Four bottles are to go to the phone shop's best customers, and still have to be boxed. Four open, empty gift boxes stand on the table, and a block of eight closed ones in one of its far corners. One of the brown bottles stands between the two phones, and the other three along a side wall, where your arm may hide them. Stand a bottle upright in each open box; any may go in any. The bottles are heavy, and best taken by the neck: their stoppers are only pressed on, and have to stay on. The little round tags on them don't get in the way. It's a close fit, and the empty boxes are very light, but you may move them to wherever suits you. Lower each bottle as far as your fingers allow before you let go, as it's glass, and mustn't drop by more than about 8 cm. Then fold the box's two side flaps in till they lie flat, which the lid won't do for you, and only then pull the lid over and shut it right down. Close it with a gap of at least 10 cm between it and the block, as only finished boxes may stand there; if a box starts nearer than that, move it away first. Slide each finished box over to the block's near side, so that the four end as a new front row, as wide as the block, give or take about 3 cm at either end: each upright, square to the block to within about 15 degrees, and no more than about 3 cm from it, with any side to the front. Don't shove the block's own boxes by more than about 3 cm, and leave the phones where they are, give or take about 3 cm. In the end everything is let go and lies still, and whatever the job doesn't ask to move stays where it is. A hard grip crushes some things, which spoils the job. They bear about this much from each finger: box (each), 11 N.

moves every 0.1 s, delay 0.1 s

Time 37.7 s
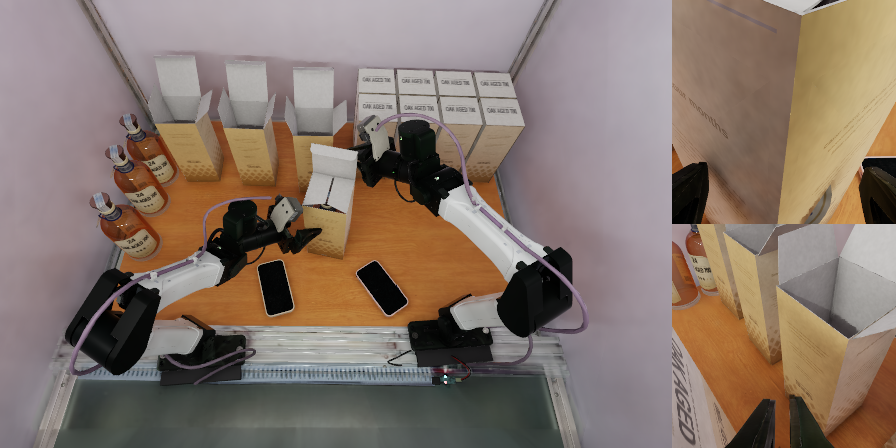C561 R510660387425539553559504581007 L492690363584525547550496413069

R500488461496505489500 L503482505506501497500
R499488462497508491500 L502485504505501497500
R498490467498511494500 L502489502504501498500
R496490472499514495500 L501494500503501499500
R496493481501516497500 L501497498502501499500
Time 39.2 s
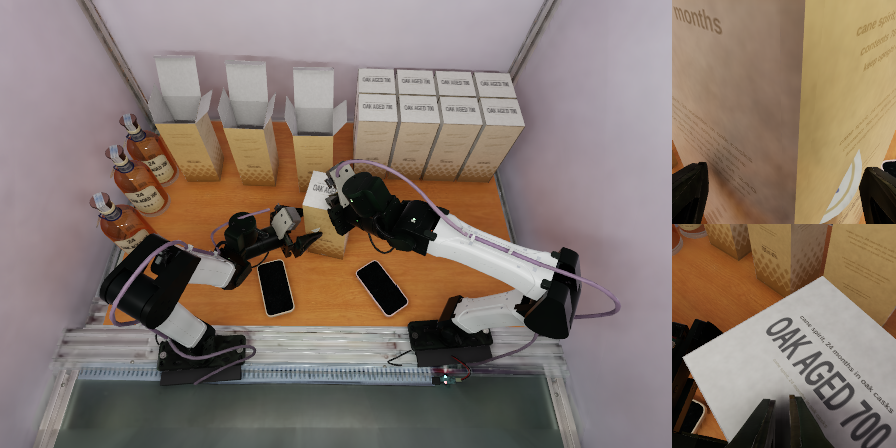C561 R501669362445557561575502566007 L493700365587514548548502412069

R504510500499502497500 L493528494501499501500
R504510500498502497500 L493522494500499501500
R504510500499501496500 L493526494498499502500
R504510499499501496500 L493530493496498503500
R504509499499501496500 L492526493495498504500
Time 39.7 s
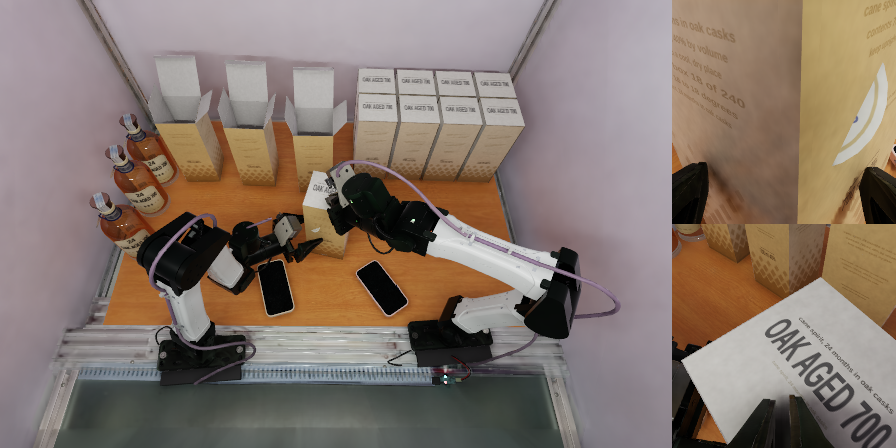C561 R501669363445557561575502566007 L493707365587510548548505412069

R504509499498501496500 L492526492493498505500
R504509499498501496500 L492527492491498506500
R504509499498501496500 L491530492490498507500
R504509499498501496500 L491533491489498507500
R504509499498501496500 L491536491488498508500
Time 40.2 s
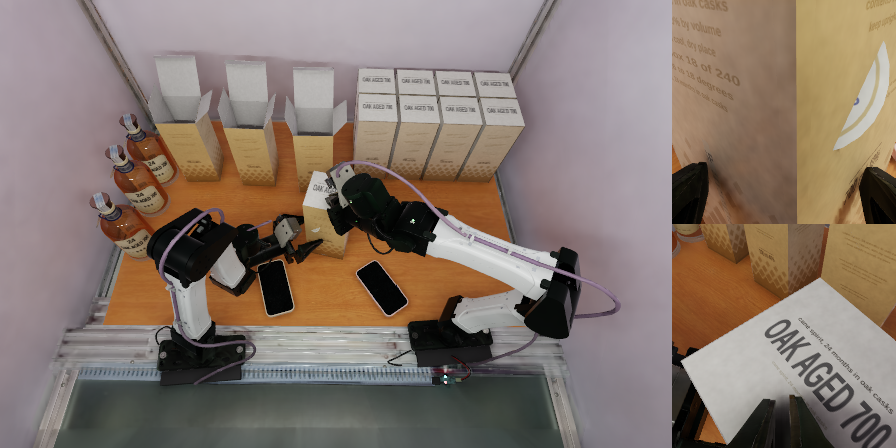C561 R501669363445556562576502565007 L493708365587508548548506412069

R504509499498501497500 L491537491488498508500
R504509499498500497500 L491534491489498507500
R504509499498500497500 L491529491490498507500
R504509499498500496500 L491525491491498506500
R504509499498500496500 L492521492492498506500
